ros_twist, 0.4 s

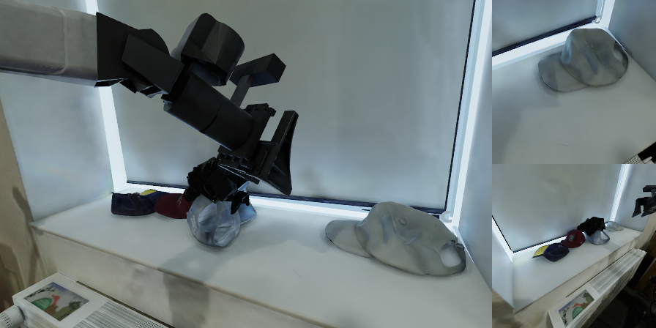R 420 -350 216, 63 -52 -57, -64 -77 0, 74. Camera 52 -426 335, 93 28 -22, 28 -96 -6

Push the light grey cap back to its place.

twist: {linear: {x: 0.000, y: 0.002, z: 0.000}, angular: {x: 0.01, y: 0.01, z: 0.00}}
gripper: {position: 0.074}
